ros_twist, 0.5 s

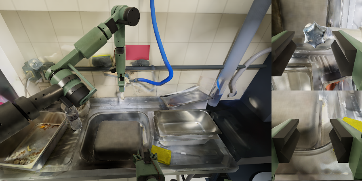R 432 -53 205, 82 5 -58, 6 -100 0, 36. L 664 64 445, 0 0 -100, 100 4 0, 44. Base. Camera 99 0 836, 80 -1 -60, 0 -100 2

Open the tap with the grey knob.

right_twist: {linear: {x: 0.000, y: 0.000, z: 0.000}, angular: {x: 0.00, y: 0.00, z: 0.00}}
right_gripper: {position: 0.038}
left_twist: {linear: {x: -0.001, y: 0.001, z: 0.060}, angular: {x: 0.00, y: 0.00, z: 0.00}}
left_gripper: {position: 0.046}
cmd_vel: {linear: {x: 0.000, y: 0.000}, angular: {z: -0.002}}
